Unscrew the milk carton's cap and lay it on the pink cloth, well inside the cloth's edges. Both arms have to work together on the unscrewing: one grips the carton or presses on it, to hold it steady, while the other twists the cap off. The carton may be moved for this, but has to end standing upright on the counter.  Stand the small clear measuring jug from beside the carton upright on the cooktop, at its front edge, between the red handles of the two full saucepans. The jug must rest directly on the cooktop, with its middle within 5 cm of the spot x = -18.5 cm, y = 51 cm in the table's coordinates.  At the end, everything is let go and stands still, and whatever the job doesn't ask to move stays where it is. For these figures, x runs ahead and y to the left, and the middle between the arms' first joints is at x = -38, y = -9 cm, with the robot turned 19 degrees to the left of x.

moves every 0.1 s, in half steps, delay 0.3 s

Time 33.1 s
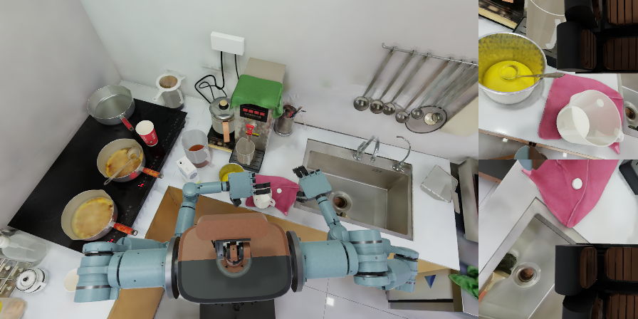C562 R578780364515599498486500401119e652746286 L515787364490593535589493545126e444758293

L513516513e487494527
L498508504e481506513
L490512504
L492510506
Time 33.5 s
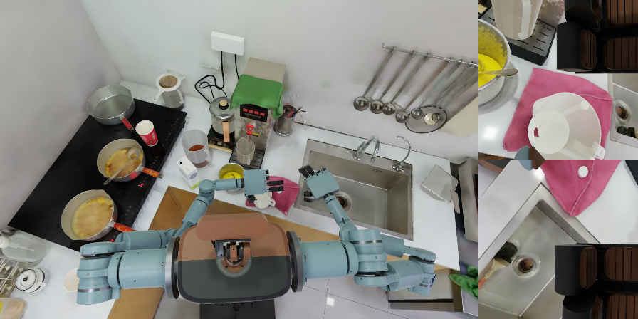C562 R583779364517599498489500401119e658737283 L529790368493595532589492544126e446751302

L492510506
L492510504
L494506502
L496504502
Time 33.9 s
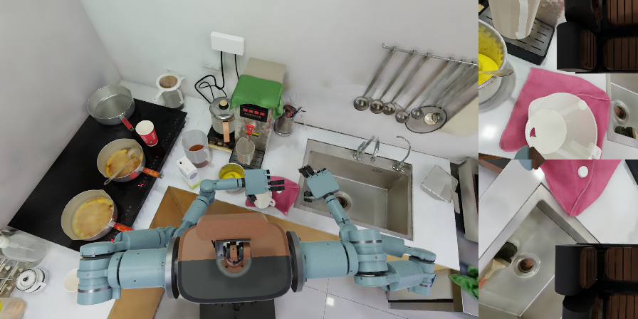C562 R583779364517599498489500401119e658737283 L530790368493595532589492544126e445752303

hold
hold
hold
hold
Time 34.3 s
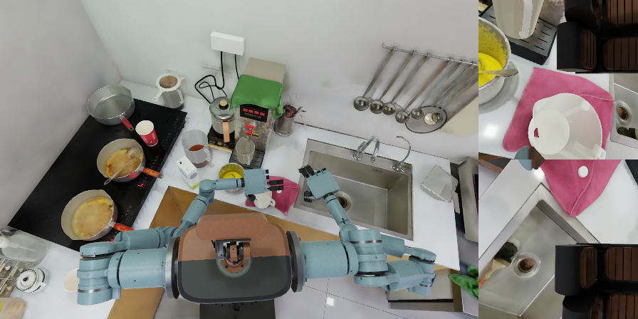C562 R583779364517599498489500401119e658737283 L528792369492595531589493545126e444752304

L496506500496500506500
L492512500493500512500
L490526504493500514500
L488538501493500516500e481494527
L492540502496500508500e481498523
L496544502
L502540500498500500491
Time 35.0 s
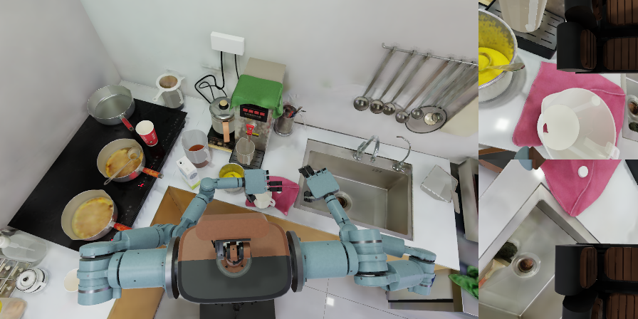C562 R583779364517599498489500401119e658737283 L527796369484595526589503546126e444751306

L504536500498500500491
L502524500500500500493
L502512500
L502506500498500500460
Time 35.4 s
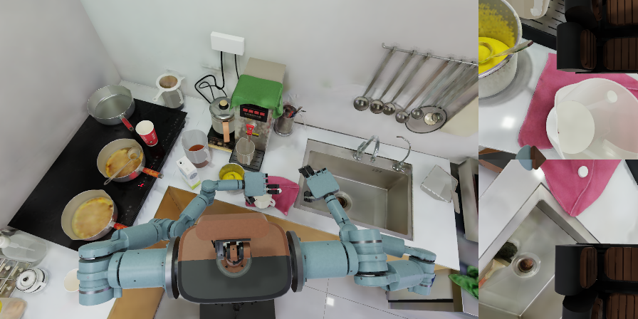C562 R583779364517599498489500401119e658737283 L526805369482595526589505545120e441750310

L502500500498500500460
L500498500500500500460
L500500500500500500460
L500500500500500500460
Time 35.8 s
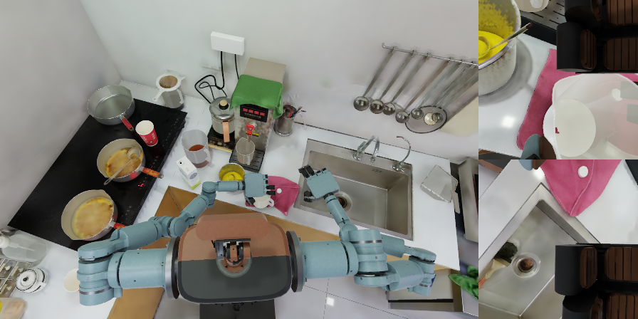C562 R583779364517599498489500401119e658737283 L526808369481595525589505545088e442748312

L500494500
L500490500
L500482500
L500474500
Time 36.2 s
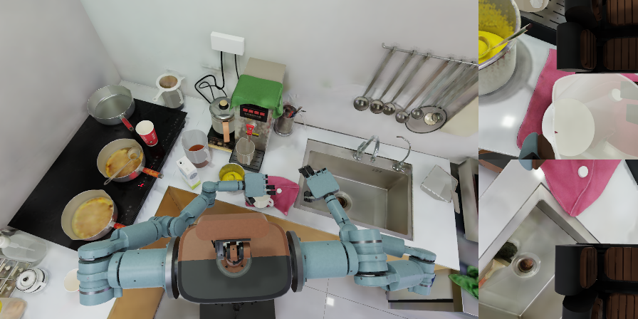C562 R583779364517599498489500401119e658737283 L526808370481595525589505545088e442748312

L500480500e486510497
L500488500e486508503
L496496502
hold
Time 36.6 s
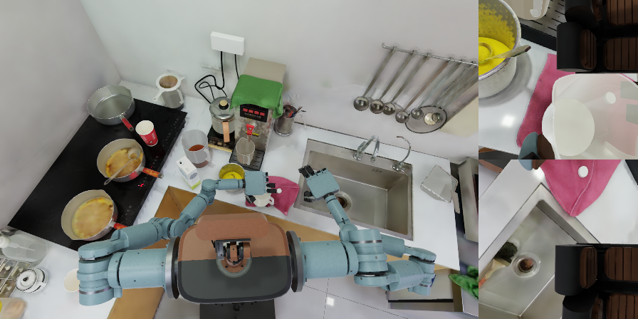C562 R583779364517599498489500401119e658737283 L526804370482595524589505546088e442749310

hold
hold
hold
L497492486
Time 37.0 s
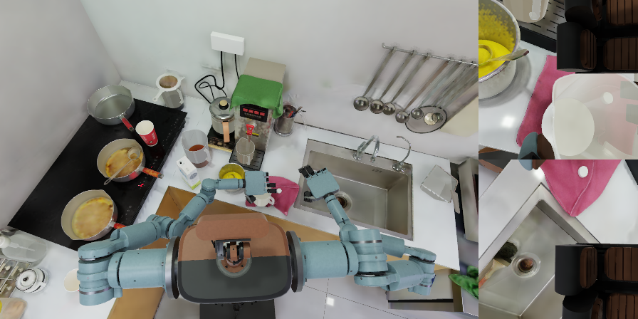C562 R583779364517599498489500401119e658737283 L527802369482595525589505545088e440751309

L491482472
L481466441
L470450416
L440452421504498500490
L413454438504494500490e421558444
L394462461502490502490e416546460
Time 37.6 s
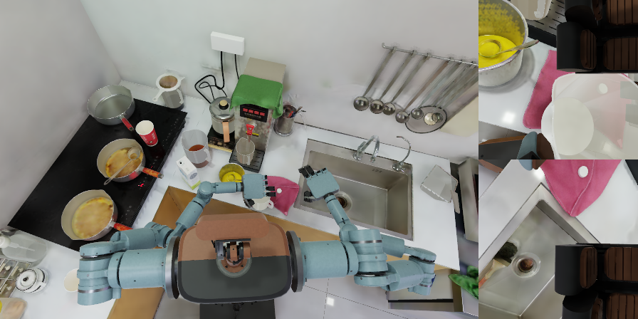C562 R583779364517599498489500401119e658737283 L524795360482596524589505546088e435759301

L385468478504490502490
L380474488504488500490
L378476490502488500490
L378480494500488502490
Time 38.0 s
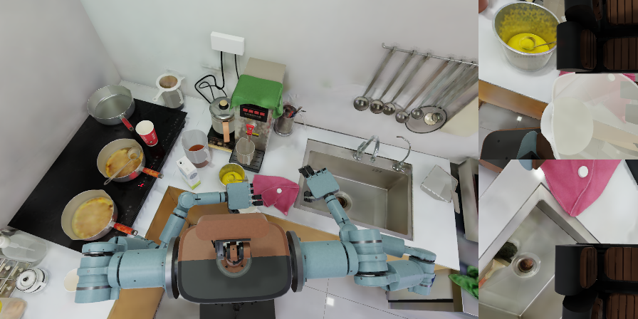C562 R583779364517599498489500401119e658737283 L505786348481595523586505550088e420770290

L378482498500488502490
L376484502502484502490
L376488504502482502490e427504468
L376490506500484502490e431498469
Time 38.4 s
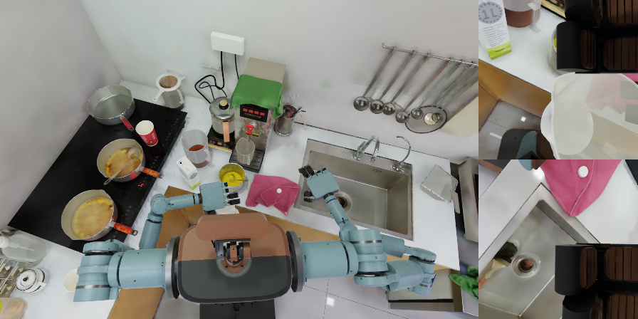C562 R583779364517599498489500401119e658737283 L482781346479595522582505557088e404774285

L375490508500484502490
L375492508500484502490
L375492508500484502490
L375494510500484502490
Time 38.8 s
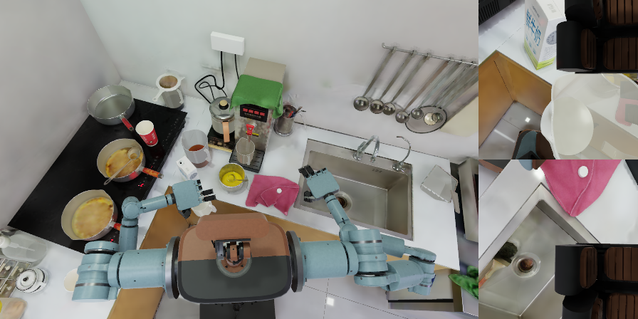C562 R583779364517599498489500401119e658737283 L453776348476595519574505567088e386774279

L377494512500482500490
L381498512500480500490
L385500512498480500490
L397502513498476500490
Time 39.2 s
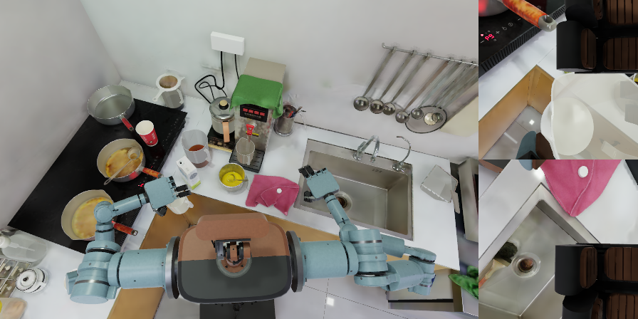C562 R583779364517599498489500401119e658737283 L426774350474595517565505576088e371771273

L407504513500474502490e501502480
L411506516500472500490e507504484
L411506518500470498490
L411508518498470500490
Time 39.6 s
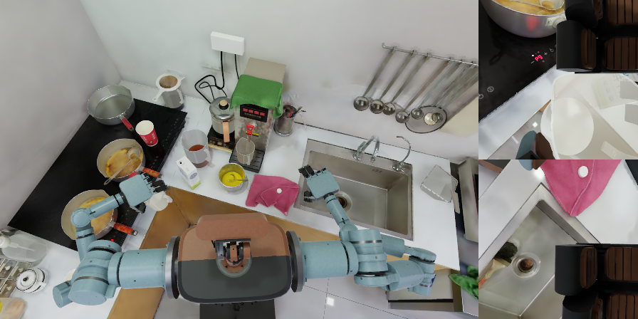C562 R583779364517599498489500401119e658737283 L403774353471595512552505585088e365769267

L411510518500472500490
L417514518500472500490
L425518516498472500490
L456520508500484500490
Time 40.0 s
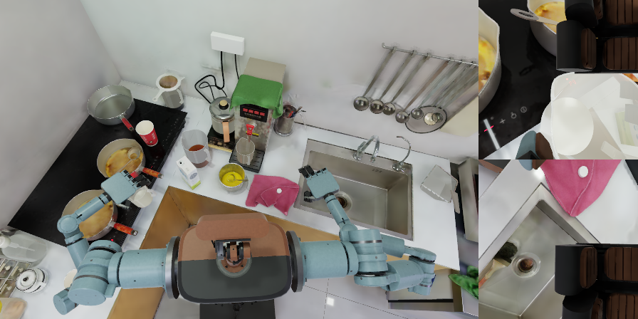C562 R583779364517599498489500401119e658737283 L384775357469595505532505594088e366769264

L482524503
L496526500
L500526500
L502518500
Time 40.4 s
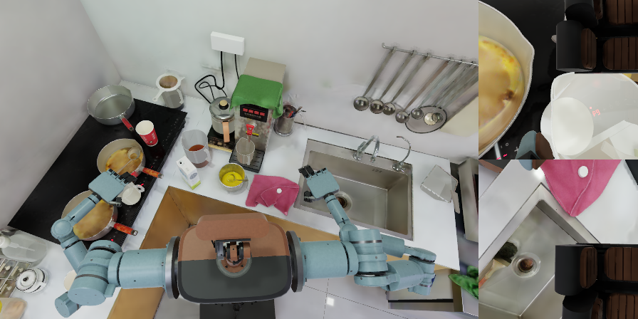C562 R583779364517599498489500401119e658737283 L371779360468595501517505598088e367770263

L502512500
L500506500
hold
hold
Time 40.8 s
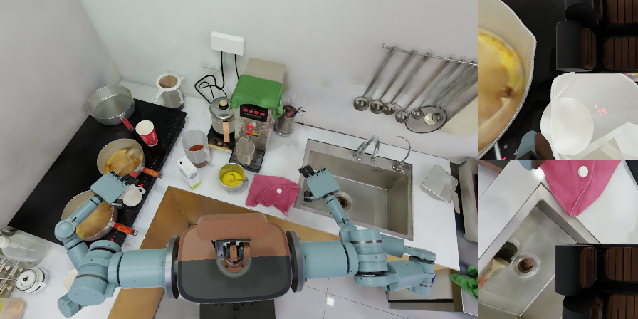C562 R583779364517599498489500401119e658737283 L371784360469595501518505598088e369770262

hold
L500500498
hold
L500500498500500500514
L498500496
L498486496500500500532
L500474498500500500523
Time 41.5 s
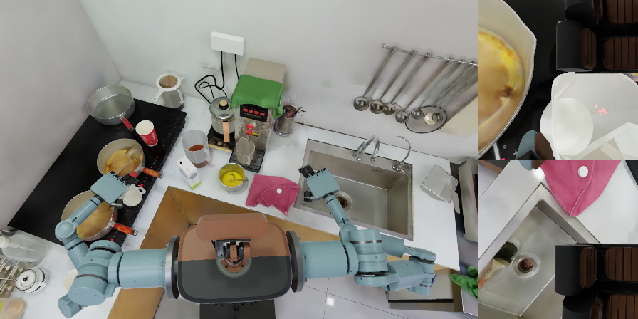C562 R583779364517599498489500401119e658737283 L371784360469595501517505598087e369771262

L500454500500500502510
L500440500
L498438500
L498440500
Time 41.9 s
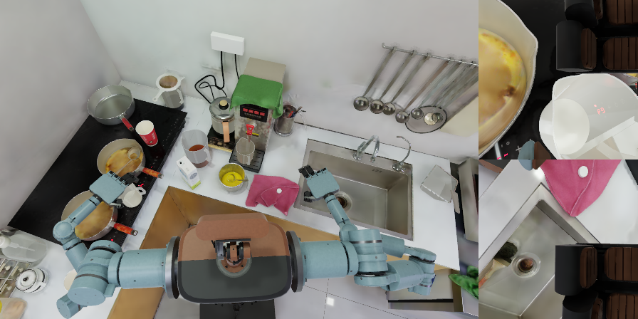C562 R583779364517599498489500401119e658737283 L371780359470595500517506598108e367770262

L498456502
L498474502e476484499
L500488500e484488493
hold
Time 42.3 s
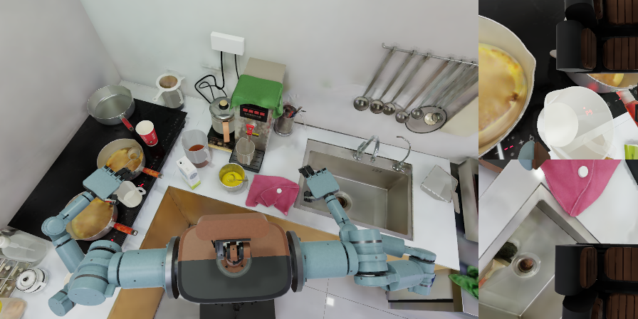C562 R583779364517599498489500401119e658737283 L371768359469595500517506598109e361766265

hold
hold
hold
hold
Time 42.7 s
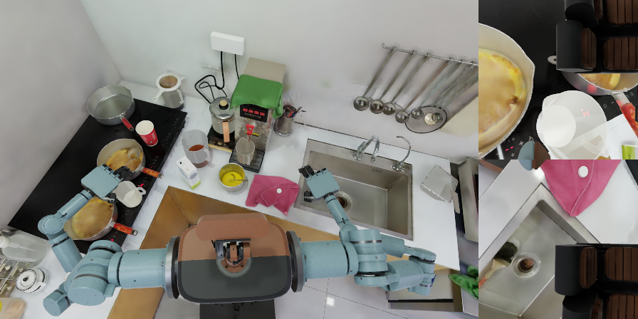C562 R583779364517599498489500401119e658737283 L370766359469595500517506598109e358764265

hold
hold
hold
hold
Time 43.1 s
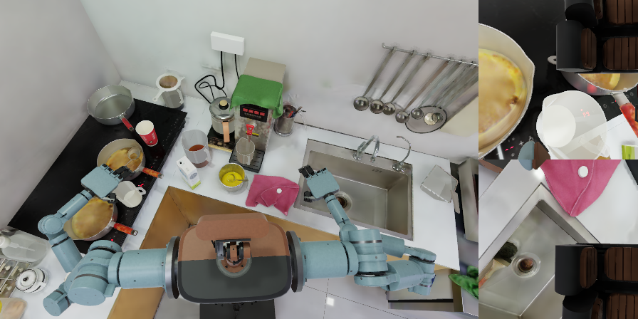C562 R583779364517599498489500401119e658737283 L370766359469595500517506598109e358764265

hold
hold
hold
hold
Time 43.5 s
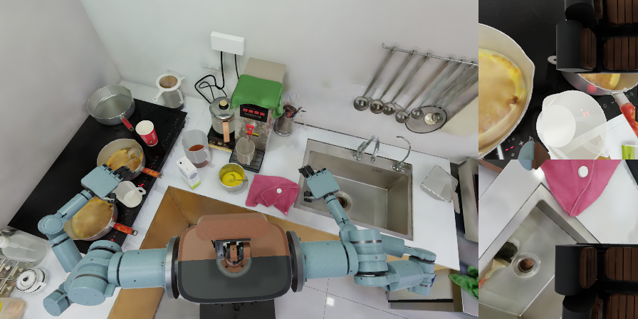C562 R583779364517599498489500401119e658737283 L370766359469595500517506598109e358764265

done
